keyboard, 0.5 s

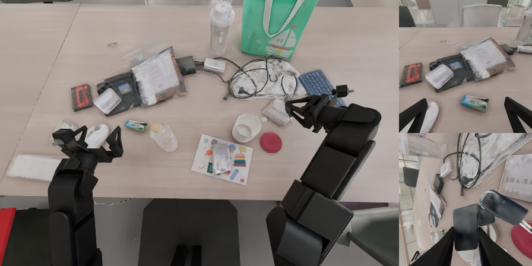R 287 460 224, -53 63 58, 53 77 -35, 30. L -295 444 144, 2 35 94, 100 -1 -2, 99. Camera 625, -1 96 29, 100 1 0

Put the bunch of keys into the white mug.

R> a47 r30 s33 i4 q6 j19 x11 L> x1
